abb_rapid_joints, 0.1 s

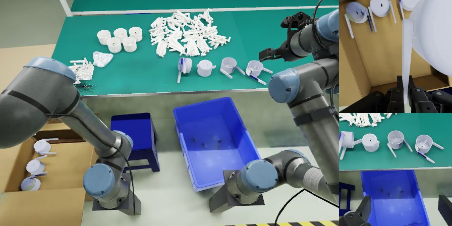R joints -72 -53 -111 -76 81 15, 378 -369 439, 52 0 -85, 0 -100 0, 88. L joints -18 -105 -115 -51 90 -7, 284 747 63, 0 0 -100, 98 -21 0, 7. Camera -192 38 1005, 52 -1 -86, -3 -100 -1
T_ROB_R: MoveAbsJ [-72.2,-53.3,-110.9,-75.6,80.8,14.7], vmax, fine, tool0;
T_ROB_R: g_MoveTo 87.5;
T_ROB_L: MoveAbsJ [-18.3,-104.7,-114.8,-50.6,90.4,-6.8], vmax, fine, tool0;
T_ROB_L: g_MoveTo 7.4;

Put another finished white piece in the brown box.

T_ROB_R: g_MoveTo 87.6;
T_ROB_L: MoveAbsJ [-20.0,-117.3,-113.4,-39.4,90.3,-12.5], vmax, fine, tool0;
T_ROB_L: g_MoveTo 0.0;
